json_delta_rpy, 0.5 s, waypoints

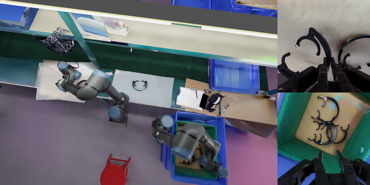R -313 -657 66, 0 0 -100, 48 -88 0, 34. L 272 803 126, -12 23 -97, 9 -97 -24, 11. Camera -108 0 1429, 27 4 -96, 16 -99 0

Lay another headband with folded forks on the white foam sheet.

{"right": {"position": {"x": 0.2, "y": -0.1, "z": 0.3}, "rotation": {"roll": -0.1, "pitch": 0.1, "yaw": 0.0}}, "left": {"position": {"x": -0.3, "y": 19.8, "z": -73.5}, "rotation": {"roll": 0.1, "pitch": 0.2, "yaw": 0.0}, "grip": 0.04}}
